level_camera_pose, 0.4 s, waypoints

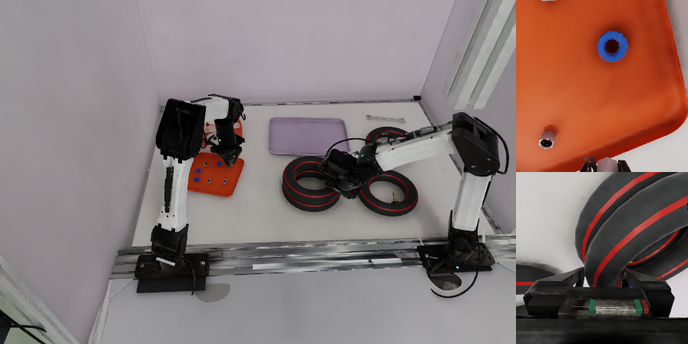R 250 869 808, -7 81 59, -85 -35 38, 43. L -92 882 926, 6 100 4, 65 -7 76, 11. Camera 939, 0 71 71, 100 0 0
R563717452493581559415465538043 L477721482506600504565493576011

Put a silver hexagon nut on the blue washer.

R563718451493582557414466537032 L503700471541587526565452559000
